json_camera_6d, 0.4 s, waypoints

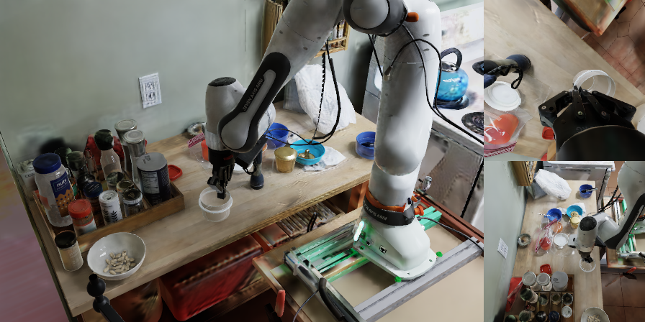R -58 94 1310, -3 85 53, -40 48 -78, 4. Camera 915, 0 -80 -60
{"arm": {"position": [-0.058, 0.094, 1.310], "rotation": [0.914, 0.242, -0.326, -0.405, 0.476, -0.781], "gripper": 0.004}}

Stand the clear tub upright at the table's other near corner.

{"arm": {"position": [-0.066, 0.101, 1.312], "rotation": [0.914, 0.245, -0.324, -0.405, 0.476, -0.781], "gripper": 0.000}}
